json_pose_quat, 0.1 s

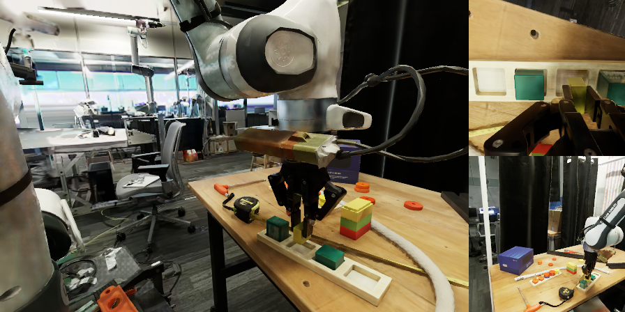R 385 -104 50, 0 1 -100, -1 100 1, 16. Camera 61 -307 261, 64 74 -21, 75 -66 -3
{"arm": {"position": [0.385, -0.104, 0.050], "rotation": [0.001, 0.006, -1.000, -0.005], "gripper": 0.016}}

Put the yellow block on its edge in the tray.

{"arm": {"rotation": [0.001, 0.004, -1.000, -0.005], "gripper": 0.000}}
